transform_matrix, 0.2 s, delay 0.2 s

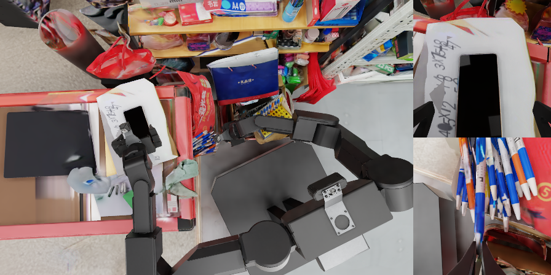R 353 136 296, 2 46 -89, 100 -8 -2, 6. L 482 421 625, 68 -12 -72, -13 -99 4, 99. Camera 289 255 1654, 7 -4 -100, -43 -90 0
right matrix: 0.081 0.996 0.024 0.353 0.883 -0.083 0.461 0.136 0.462 -0.016 -0.887 0.296; gripper: 0.006
left matrix: 0.718 -0.131 0.683 0.482 -0.069 -0.991 -0.118 0.421 0.692 0.038 -0.720 0.625; gripper: 0.099

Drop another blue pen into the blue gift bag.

right matrix: 0.092 0.995 0.048 0.360 0.884 -0.104 0.455 0.113 0.458 0.000 -0.889 0.306; gripper: 0.001
left matrix: 0.717 -0.133 0.684 0.482 -0.071 -0.990 -0.118 0.421 0.694 0.036 -0.719 0.625; gripper: 0.100
